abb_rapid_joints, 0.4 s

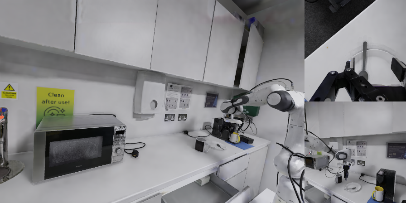R joints -15 2 -10 -116 3 112 9, 483 -217 147, -9 7 -99, 59 81 0, 66. Camera -119 965 501, 86 -50 -10, -49 -86 12
MoveAbsJ [-15.3,2.3,-9.9,-116.3,2.7,112.2,9.4], vmax, fine, tool0;
g_MoveTo 65.7;

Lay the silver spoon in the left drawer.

MoveAbsJ [-15.2,5.4,-9.7,-124.1,3.7,123.6,9.8], vmax, fine, tool0;
g_MoveTo 29.6;
